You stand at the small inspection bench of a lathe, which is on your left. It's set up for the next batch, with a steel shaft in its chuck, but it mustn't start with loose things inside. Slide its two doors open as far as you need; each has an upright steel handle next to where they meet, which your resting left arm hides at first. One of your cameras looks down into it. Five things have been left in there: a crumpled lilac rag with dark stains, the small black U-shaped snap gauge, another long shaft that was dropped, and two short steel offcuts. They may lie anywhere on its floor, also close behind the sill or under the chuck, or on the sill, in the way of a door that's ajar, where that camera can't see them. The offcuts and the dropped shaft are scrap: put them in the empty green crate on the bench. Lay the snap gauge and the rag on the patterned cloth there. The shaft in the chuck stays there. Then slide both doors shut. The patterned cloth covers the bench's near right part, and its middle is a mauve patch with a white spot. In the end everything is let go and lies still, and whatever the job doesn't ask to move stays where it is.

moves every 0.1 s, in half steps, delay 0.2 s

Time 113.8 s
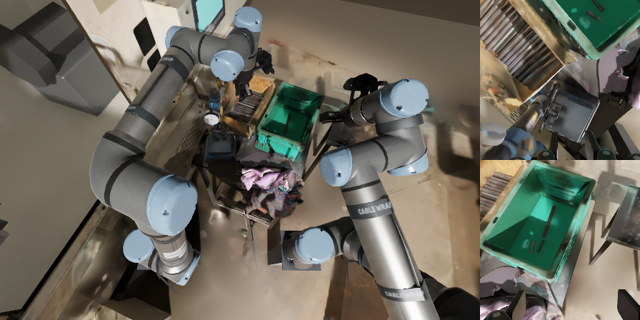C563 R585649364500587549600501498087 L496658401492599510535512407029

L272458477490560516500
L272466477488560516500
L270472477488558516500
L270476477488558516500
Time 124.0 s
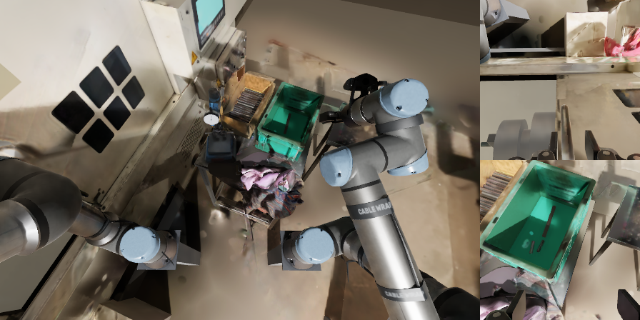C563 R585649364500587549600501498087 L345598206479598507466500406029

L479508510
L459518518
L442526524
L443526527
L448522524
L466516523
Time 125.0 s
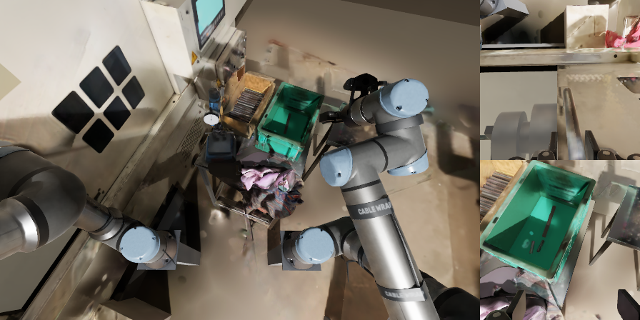C563 R585649364500587549600501498087 L336601211479597507466499406029

L521504562
L532504591
L541504615
L551504642
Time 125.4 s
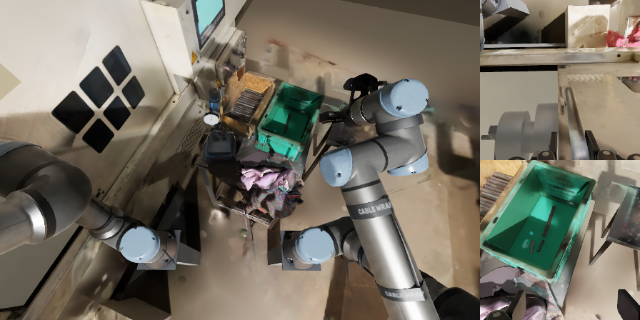C563 R585649364500587549600501498087 L338601217479598506466499406030

L558504660
L561504671
L564504678
L566504680
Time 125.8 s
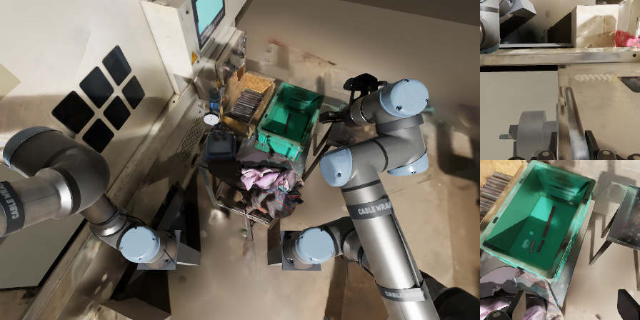C563 R585649364500587549600501498087 L344601233479598507466499406030

L566504680
L567504682
L567504680
L567506680
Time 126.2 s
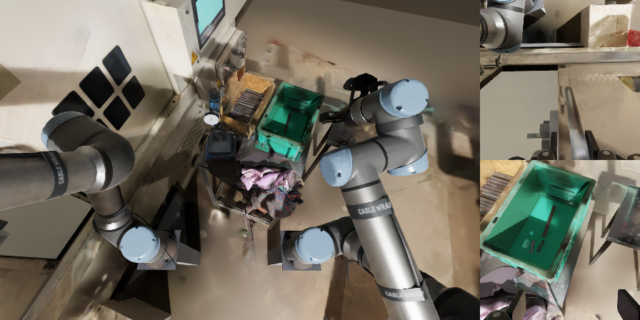C563 R585649364500587549600501498087 L351601255479598507466499406030

L567506680
L567506674
L566504670
L556504641
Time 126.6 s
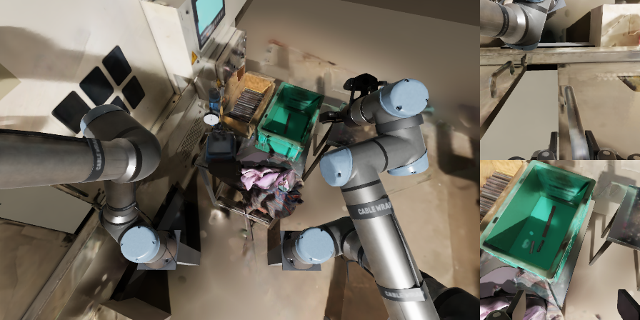C563 R585649364500587549600501498087 L359601277479597507466499406030

L546504616
L536504581
L525504556
L518504539
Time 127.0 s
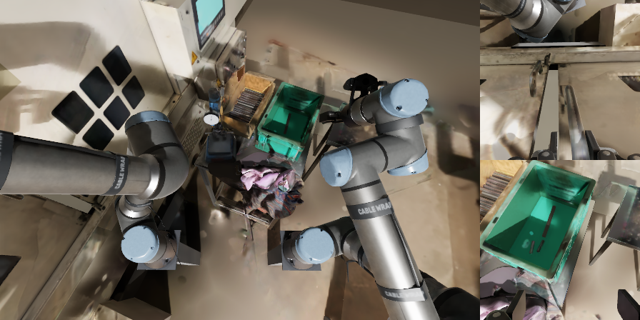C563 R585649364500587549600501498087 L365601294479597507466499406030

L513502527
L508502518
L506502511
L503504505
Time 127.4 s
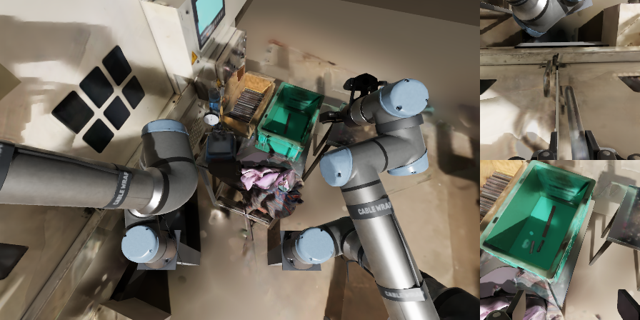C563 R585649364500587549600501498087 L367601298478597507466499406030

L500504502
hold
hold
hold
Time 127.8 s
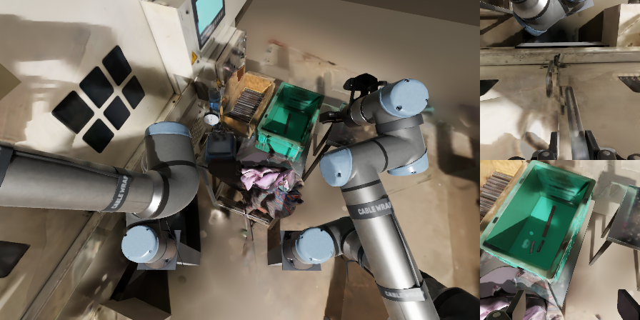C563 R585649364500587549600501498087 L367601299478597507466499406030

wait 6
L499502496
L496502491
L501484488
L503466484
L509440486
L514418485
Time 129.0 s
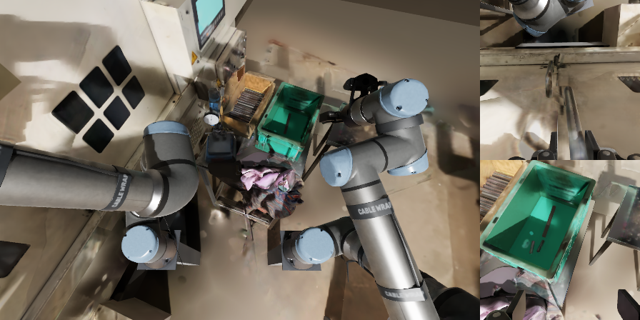C563 R585649364500587549600501498087 L367600298479597507466499406029

L520418494
L524424501
L535452526501498496515
L547478547499500494515
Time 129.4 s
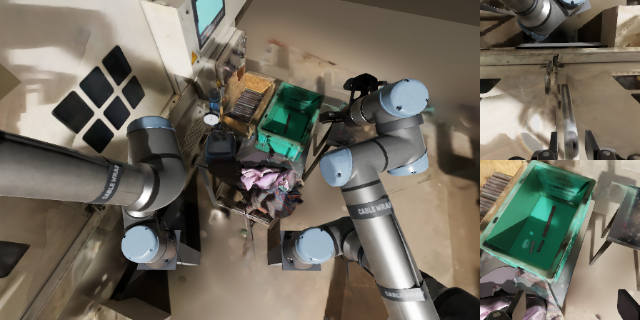C563 R585649364500587549600501498087 L369591297479597507466499406029

L565500567499500494540
L578514582499500494540
L589522589499498496540
L597528591498498498540
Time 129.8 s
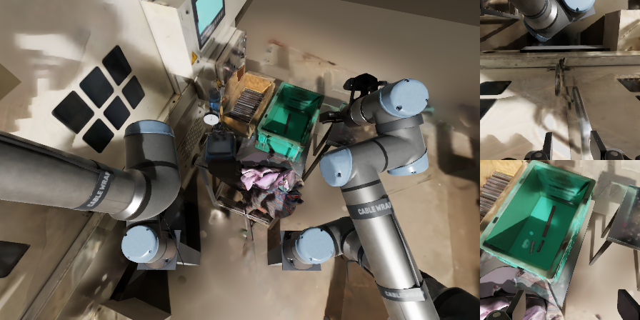C563 R585649364500587549600501498087 L375588303480598507466500406044

L602530586500498500532
L606530578501498504519
L591524563501500504510
L576520547
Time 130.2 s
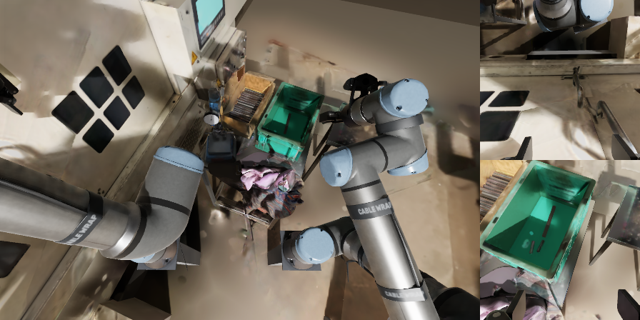C563 R585649364500587549600501498087 L387591314481598507466500406083

L551514531
L531510517
L514506509
L505504503
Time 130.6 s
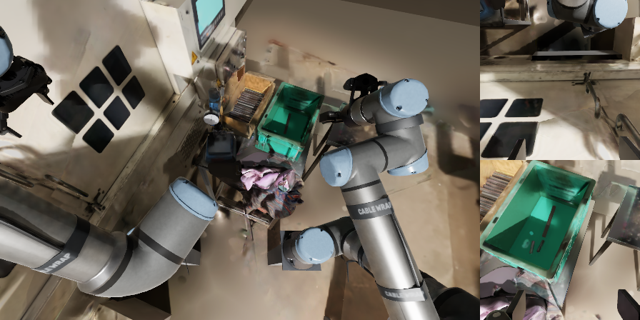C563 R585649364500587549600501498087 L396593320480598508466500406087

hold
hold
hold
hold
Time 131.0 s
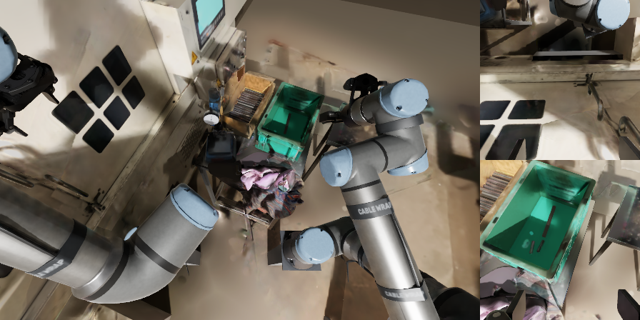C563 R585649364500587549600501498087 L397593320479598508466500406087

hold
hold
hold
hold
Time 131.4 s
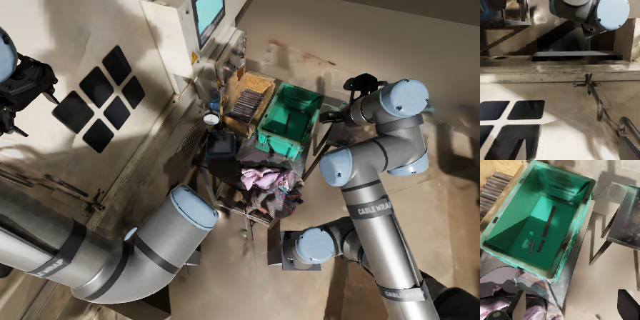C563 R585649364500587549600501498087 L396594320480598507466500406087

hold
hold
hold
hold
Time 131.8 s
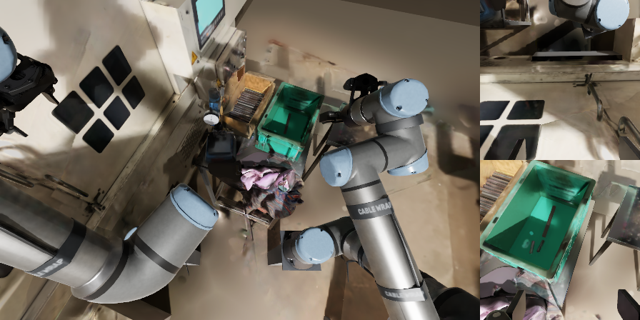C563 R585649364500587549600501498087 L396594320480598507466500406087

hold
hold
hold
hold
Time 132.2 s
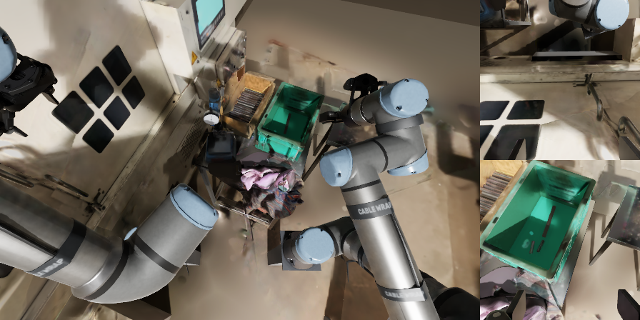C563 R585649364500587549600501498087 L396594320480598507466500406087

done
